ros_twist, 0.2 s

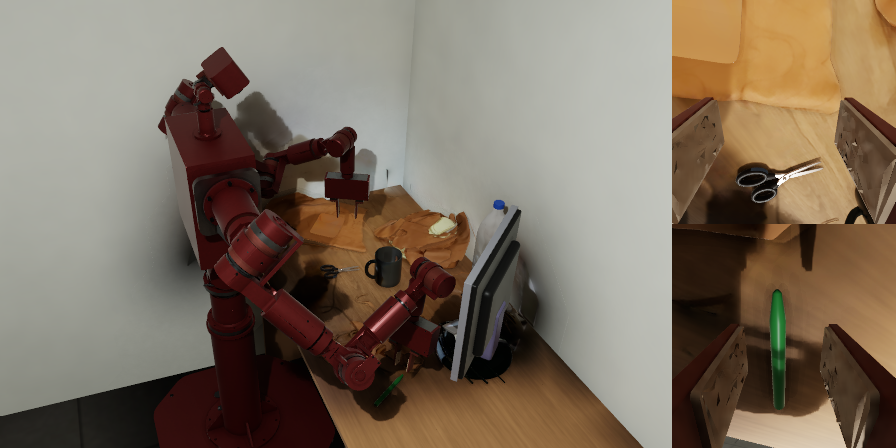R 353 -429 63, -15 -9 -98, 50 -87 0, 32. L 456 185 127, 0 0 -100, 86 -51 0, 52. Camera -256 -1452 1305, 31 76 -56, 93 -38 0

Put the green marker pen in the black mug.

right_twist: {linear: {x: -0.032, y: -0.036, z: -0.050}, angular: {x: 0.01, y: 0.05, z: 0.03}}
right_gripper: {position: 0.034}
left_twist: {linear: {x: 0.000, y: 0.000, z: 0.000}, angular: {x: 0.00, y: 0.00, z: 0.00}}
left_gripper: {position: 0.052}
